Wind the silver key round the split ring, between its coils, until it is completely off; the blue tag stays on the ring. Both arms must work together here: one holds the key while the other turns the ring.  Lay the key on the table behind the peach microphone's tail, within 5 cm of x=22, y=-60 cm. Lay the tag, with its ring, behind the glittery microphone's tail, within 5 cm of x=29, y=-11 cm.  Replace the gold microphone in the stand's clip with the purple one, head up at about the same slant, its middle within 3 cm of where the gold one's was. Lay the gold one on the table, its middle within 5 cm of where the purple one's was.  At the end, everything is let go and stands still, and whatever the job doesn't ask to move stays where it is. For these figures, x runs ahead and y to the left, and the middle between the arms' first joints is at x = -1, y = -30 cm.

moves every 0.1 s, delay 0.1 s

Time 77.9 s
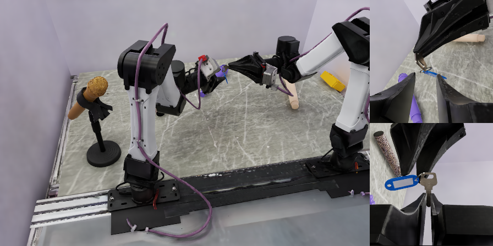C541 R538622468402503479496400503007 L532625464587486547548548426032

R499500498 L501500498
R499500498
R499499498
R499499499 L496499502
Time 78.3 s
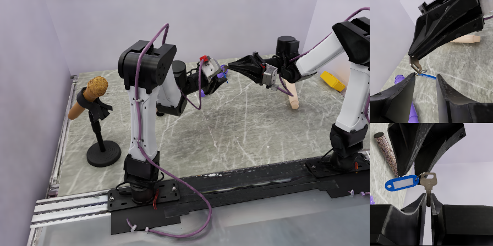C541 R538622467402503478496400503007 L534626462588487545545548425032

L495499503
L495499503
L495499503
L495498503495494497500
L496496502489491494500
L496495501483488492500
L494494501480485491500
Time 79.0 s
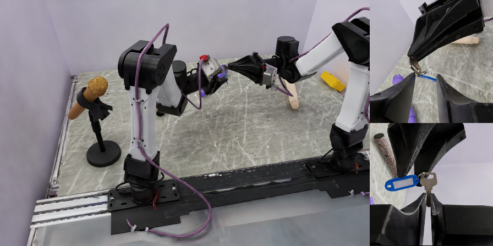C541 R537622467403503477496400502007 L534625462588487546547544423033

R502500503 L492496501478483490500
R504500506 L491503501475483490500
R504500507 L491511500473484491500
R504500506 L491514500472484491500
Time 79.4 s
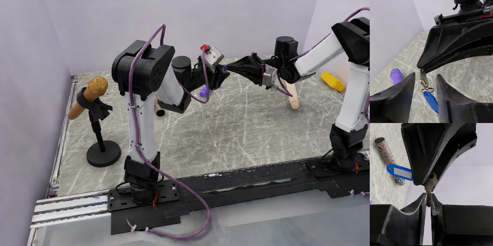C541 R536622466403503475496400502007 L535620463580487558560527424033

R503500505 L491514500478487494500
R502500505 L491513499485491496500
R502500504 L492512499490494499500
R501500503 L493509498494496500500
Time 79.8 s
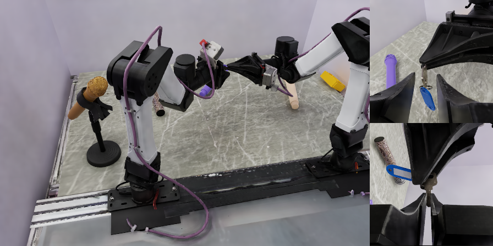C541 R537622466403503476496400502007 L534622464573493568568510427033

R501500503 L494507497496497500500
R500500502 L495504496498498500500
L495503496
L497502496
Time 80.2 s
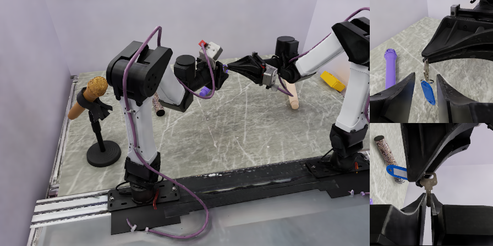C541 R537622466403503476496400502007 L533623464572496569570507429033

L498501498
hold
hold
hold
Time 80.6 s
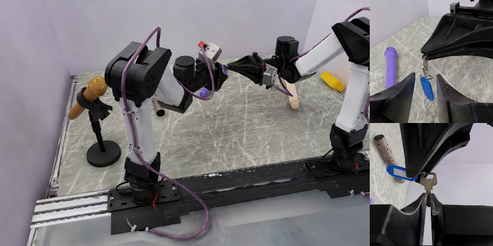C541 R537622467403503477496400502007 L532624463571496570570507429033

hold
L499499499500500500495
L499498499500500500495
L499498499500500500490
L499498499500500500490
L500500499500500500490
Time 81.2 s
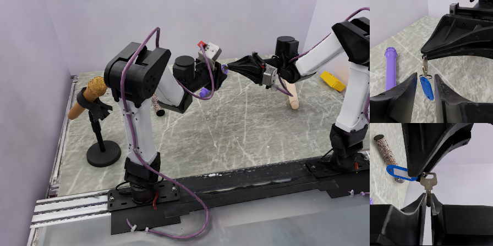C541 R537622467403503477496400502007 L532623463571496570570507429024

L500501500499500500490
L500501500499500500490
L499501500499500500495
L500501500500500500495
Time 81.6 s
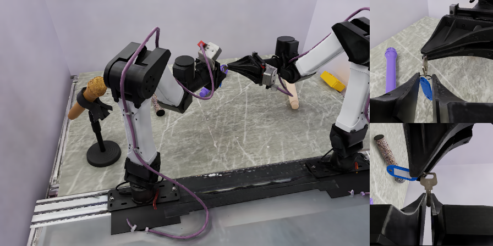C541 R537622467403503477496400502007 L532623463571496570570507429019

L500501500500500500495
L500501500500500500505
hold
L500502500492502499500
L500502499484505499500
L501502499476507498500
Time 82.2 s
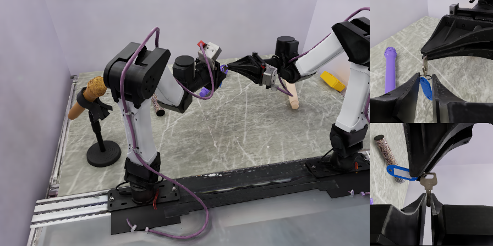C541 R537622466403503477496400503007 L532623463572497570570505429019

L501502500472508498500
L501503500470507498500
L502504498469507498500
L502504497469507495500
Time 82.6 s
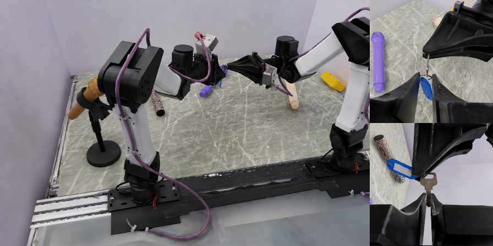C541 R537622467403503477496400503006 L532623464575511566567486427019

L502504496469507493500
L502504496471506488500
L503504496472505485500
L503506498477504486500
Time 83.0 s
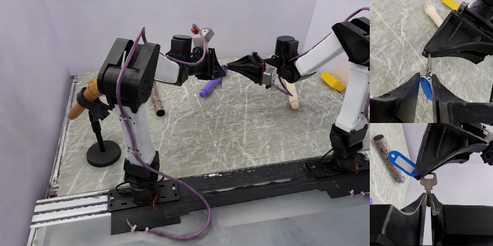C541 R537622467403503477496400503006 L532623464578522558562462431019

L502504499481504487500
L502503500487504492500
L502503500492504495500
L502503501495503498500
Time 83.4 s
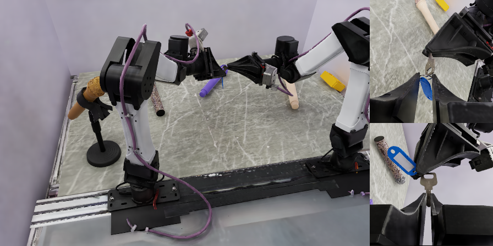C541 R537622466403503476496400503006 L531623464581522554556445438019

L502503501497503499500
L502503501497503499500
L502503501498503499500
L502503501498503499500
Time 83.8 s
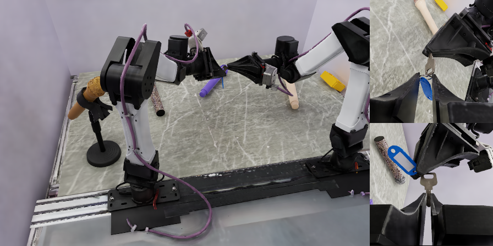C541 R537622466403503476496400503006 L531624464582522553555443439019

L501503500
L501502500
L501502499
L501502499
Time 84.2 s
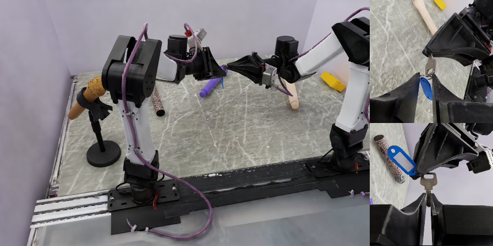C541 R537622467403503477496400503006 L532624464583522552553441439019

L501502499
L501502499
L501502499
L501502499
L500502499
hold
L499502500500500501515
L500502500500500501515
L500501500500500501512
